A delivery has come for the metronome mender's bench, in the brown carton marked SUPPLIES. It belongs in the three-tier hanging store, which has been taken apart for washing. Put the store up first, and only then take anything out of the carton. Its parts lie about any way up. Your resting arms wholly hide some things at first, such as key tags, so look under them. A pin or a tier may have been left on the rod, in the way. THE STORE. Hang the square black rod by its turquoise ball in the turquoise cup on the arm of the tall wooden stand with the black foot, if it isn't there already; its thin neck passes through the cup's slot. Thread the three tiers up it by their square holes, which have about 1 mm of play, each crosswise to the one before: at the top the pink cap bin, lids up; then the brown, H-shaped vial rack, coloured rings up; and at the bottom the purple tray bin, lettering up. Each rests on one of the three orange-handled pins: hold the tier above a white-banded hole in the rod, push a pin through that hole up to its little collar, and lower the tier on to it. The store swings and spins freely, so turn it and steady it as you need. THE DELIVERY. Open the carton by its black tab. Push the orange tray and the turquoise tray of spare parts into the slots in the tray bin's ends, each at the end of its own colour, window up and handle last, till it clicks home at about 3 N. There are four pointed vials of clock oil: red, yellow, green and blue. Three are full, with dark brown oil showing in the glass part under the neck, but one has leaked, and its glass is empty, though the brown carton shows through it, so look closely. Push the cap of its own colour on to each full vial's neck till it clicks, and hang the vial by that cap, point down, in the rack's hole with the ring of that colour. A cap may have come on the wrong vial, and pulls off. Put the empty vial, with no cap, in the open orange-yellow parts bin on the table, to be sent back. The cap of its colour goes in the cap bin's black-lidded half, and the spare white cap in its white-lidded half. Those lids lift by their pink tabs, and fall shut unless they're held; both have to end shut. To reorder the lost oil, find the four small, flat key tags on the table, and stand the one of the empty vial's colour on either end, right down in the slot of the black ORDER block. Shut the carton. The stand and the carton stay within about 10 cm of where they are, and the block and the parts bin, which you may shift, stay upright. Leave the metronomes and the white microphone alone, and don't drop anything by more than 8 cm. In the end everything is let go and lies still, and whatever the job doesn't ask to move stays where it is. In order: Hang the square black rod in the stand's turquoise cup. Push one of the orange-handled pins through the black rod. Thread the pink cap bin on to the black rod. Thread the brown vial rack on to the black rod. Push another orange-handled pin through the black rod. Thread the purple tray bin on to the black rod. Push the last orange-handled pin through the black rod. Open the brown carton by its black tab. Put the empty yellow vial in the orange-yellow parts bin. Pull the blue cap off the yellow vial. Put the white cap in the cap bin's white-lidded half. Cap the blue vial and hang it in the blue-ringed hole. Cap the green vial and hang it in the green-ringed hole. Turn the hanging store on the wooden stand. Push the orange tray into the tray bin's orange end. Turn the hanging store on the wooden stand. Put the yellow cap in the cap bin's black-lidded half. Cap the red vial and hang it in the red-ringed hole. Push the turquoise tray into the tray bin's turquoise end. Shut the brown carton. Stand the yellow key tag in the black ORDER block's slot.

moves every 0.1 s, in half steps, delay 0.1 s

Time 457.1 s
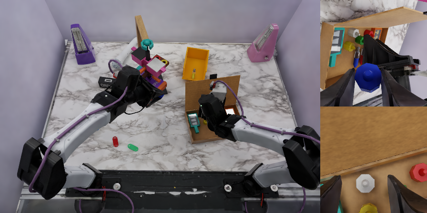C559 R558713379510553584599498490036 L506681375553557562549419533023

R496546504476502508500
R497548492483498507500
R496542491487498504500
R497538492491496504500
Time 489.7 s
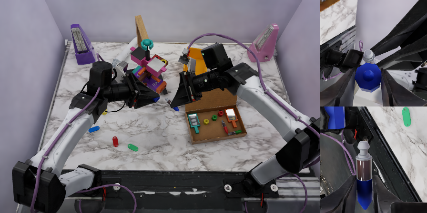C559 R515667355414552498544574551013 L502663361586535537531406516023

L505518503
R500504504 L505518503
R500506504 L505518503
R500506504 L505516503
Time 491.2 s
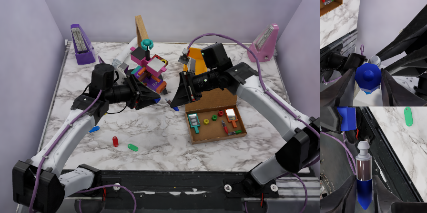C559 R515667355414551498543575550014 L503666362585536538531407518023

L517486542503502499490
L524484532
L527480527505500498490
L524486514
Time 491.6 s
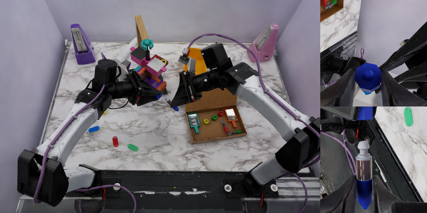C559 R515667355414551498543575550014 L504667366585537537532407519023

L517490506
L510494503
L506500501500498500490
L507502495
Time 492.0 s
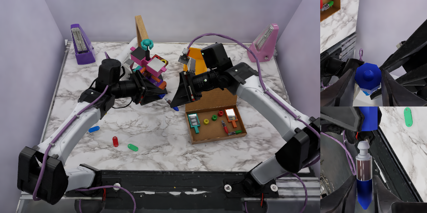C559 R515667355414551498543575550014 L507666366585536538531407518023

L509502491
L509502491
L504498496
hold
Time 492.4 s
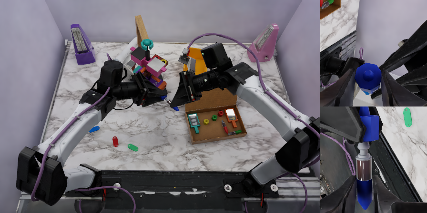C559 R515667355414552498544574550014 L508667365586536537532407518023

hold
hold
L501496503
L500496504
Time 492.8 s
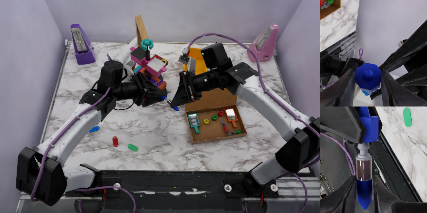C559 R515667355414552498544574550014 L508667365585536537532407519023

L501496503
L501496503
L501496503
L501496503
L501496503
L501496503
L501496503
L501496503
L501496503
L501496503
L501496503
L501496503
L501496503
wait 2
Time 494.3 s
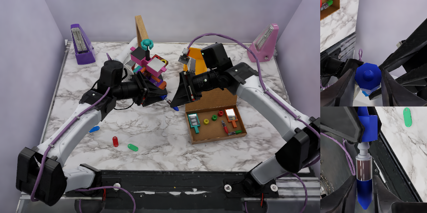C559 R515667355414552498544574550014 L508666365585536538531407518023

hold
hold
hold
hold
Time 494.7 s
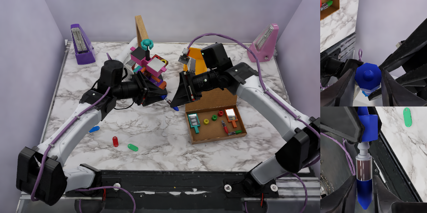C559 R515667355414552498544574550014 L508666365585536538531407518023

hold
hold
L498502499
L496504498
L496504498
L499504497
L499504497
L499504497
L497504496
L497504496
L499504497
L499504497
L500504496
L500504496
L500504496
L499504497
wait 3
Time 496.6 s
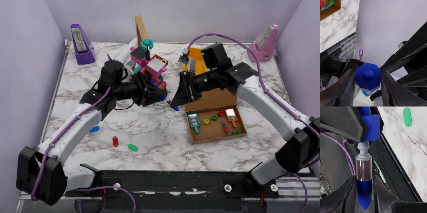C559 R515667355414552498544574550014 L508667365585536538532407519023

hold
L503498495501502498490
L506500492501504498490
L510502489
L512500488500506500490
L512500488500506500490
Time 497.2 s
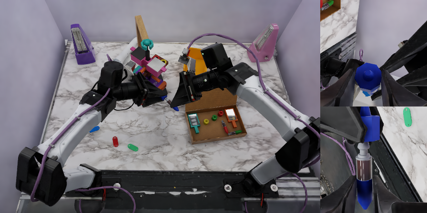C559 R515667355414552498544574550014 L509667365585536538531407518023

L509498491
L508498493
L507498495
L507498495
L507498495
L505498494
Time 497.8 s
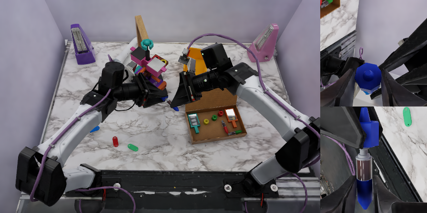C559 R515668355414552498544574550014 L509667364586536537531407518023

L504500496
hold
hold
hold
L505500494
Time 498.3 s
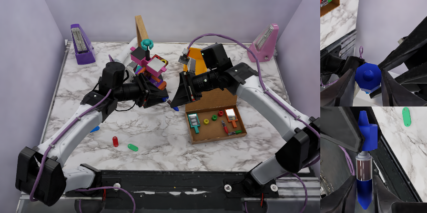C559 R515668355415552498544574550014 L510667363586536536531407517023

L506500492
L509500491
L509500491
L510500489
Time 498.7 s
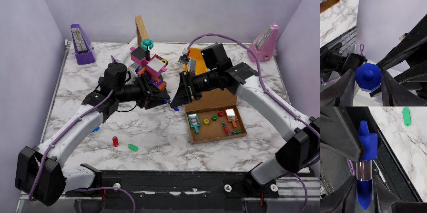C559 R515668355415552498544574550014 L511667362586536535532407517023

L512502486
R497496501 L510500485
R496496503 L508500484
R496494504 L507498486
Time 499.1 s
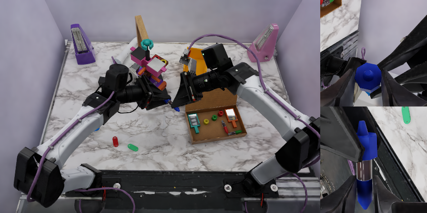C559 R516668355415553498545575549014 L512668362585537537533407517023

R496494504 L507498486500504496490
R496494504 L507498486500504496490
R496494504 L507498486500506496490
R496494504505500503490 L506498487499506497490
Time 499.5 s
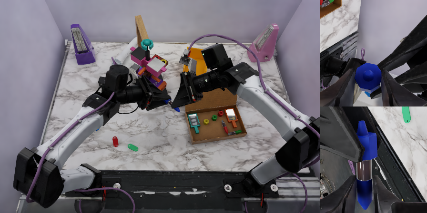C559 R516668355415553497545575548014 L512668362585537538533407518023

R495494506505500503490 L505498489499506497490
R495494506505500503490 L505498489499506497490
R495494506505500503538 L505498489499506497490
R495494506505500503538 L505498489499506497490
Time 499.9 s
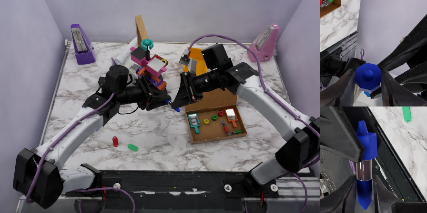C559 R516668355415553497545575548015 L512668362585537538532407518023

R495494506505500503532 L504498491
L494500508
R502502496 L490502515502492501490
R502502496 L491502513502494501490
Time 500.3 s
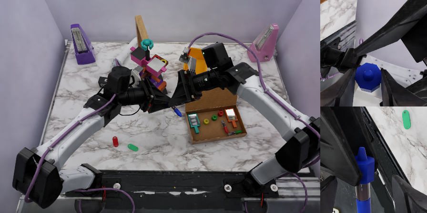C559 R515667356414551499543574551050 L514667358588536533532407517023

R502502496 L491500513502494501490
R502502496 L492500512502494501490
R502502496 L496500509
R529488496 L497500505
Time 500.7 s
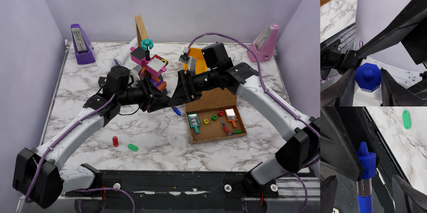C559 R515667356414551499543574551050 L513667359587536534532407517023

R555474496502502496500 L497500505
R572464494 L497502505
R580450493 L498502504
R550460485503494504500 L488496516512504508490
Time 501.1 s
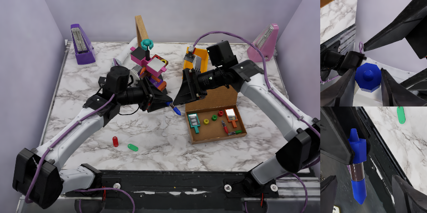C559 R521666357415553501547574549050 L513667360587535535531407517023

R519476480498492504500 L474490530526510515490
R503494481496492503500 L466488537537514520490
R501498485496492503500 L469484536544520524490
R500498487496494503500 L471492526543526526490
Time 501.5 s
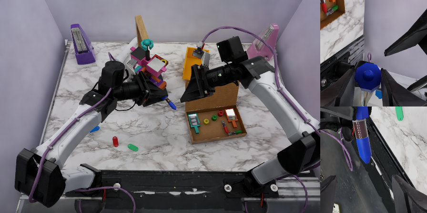C559 R525662357415552502546573550050 L508665365584536540536407506023

R502498487497494501500 L473498522543526526490
R481504502504508506500 L471498523545526527490
R460508513509522513500 L471498523545526527490
R443504525516532521500 L472494524545526527490
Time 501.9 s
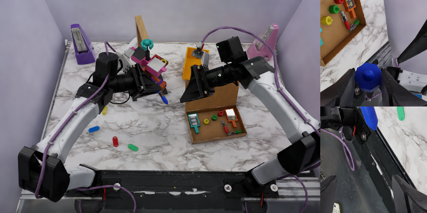C559 R524663356414552502545574550050 L503664371583537543547413484023

R437490542522542527500 L471492526545526527490
R435470564530548530500 L471496526545526527490
R434464574532552534500 L471496526545526527490
R432472578530554533500 L471498528543526526490
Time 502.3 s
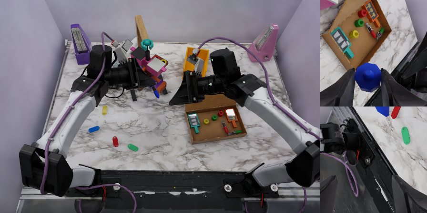C559 R515665357411544516546575549050 L498663376581537546555426462023

R434478579529554532500 L472496529543526526490
R438476579527552531500 L472496529543526526490
R442472581529552532500 L474496530545526527490
R445476584525550530500 L474496530546526525490
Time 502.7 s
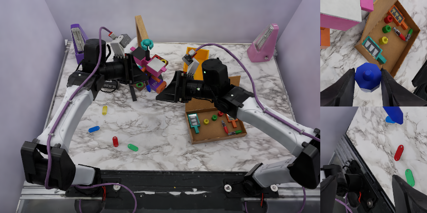C559 R505664362412531536546574549050 L492662382579537548561444444023

R447488583522548529500 L475494532547526526490
R452484583520542528500 L473494536548524524490
R460474581520538528500 L478490536547524521490
R472468569517530524500 L486488529538522517490
